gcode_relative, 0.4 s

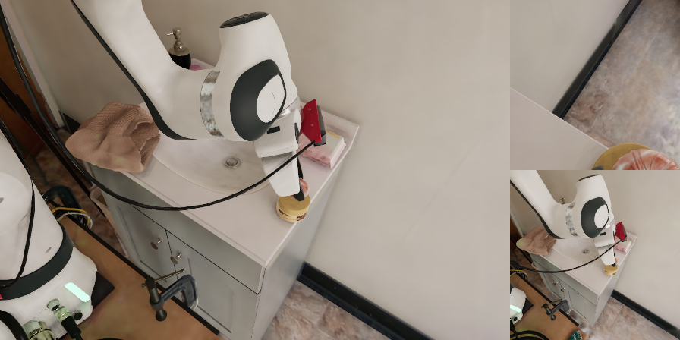R 382 -292 88, 21 -35 -91, -86 -51 0, 51. Camera -34 -413 540, 62 34 -70, 54 -84 7

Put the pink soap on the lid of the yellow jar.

G91 G1 X-0.6 Y0.6 Z-8.9 A0.0 B0.0 C0.0 S46.1
